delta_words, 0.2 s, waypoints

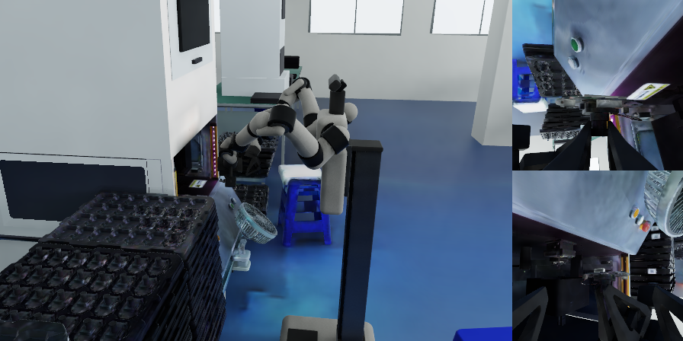R -75 683 1862, -51 55 -66, 79 0 -61, 88. L -122 676 1786, -17 79 58, -98 -11 -14, 13. Camera 782, 0 34 94, 100 0 0

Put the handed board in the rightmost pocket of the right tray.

R left 1 up 7 near 18 tipnear 1 ccw 3 tipleft 1 open 2 L right 13 up 2 away 5 cw 2 close 13
